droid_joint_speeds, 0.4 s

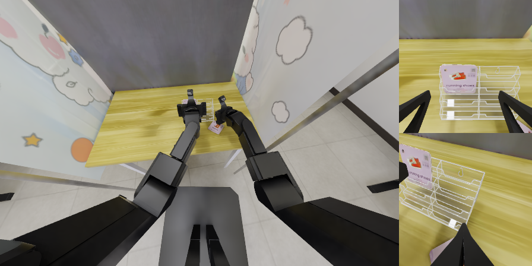R joints -19 3 13 -73 -7 18 35, 654 -70 83, 71 41 -57, 50 -87 1, 0. L joints 17 6 -24 78 -1 30 -35, 661 72 134, 88 8 -46, 9 -100 1, 99. Torso joints 40. Base. Camera 217 23 596, 50 1 -86, 1 -100 -1

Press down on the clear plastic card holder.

[0.00, 0.00, 0.00, 0.00, 0.00, 0.00, 0.00, 1.00, 0.01, -0.02, 0.00, 0.00, -0.01, 0.00, 0.00, 0.01, 0.000, 0.000, 0.000, 0.000]
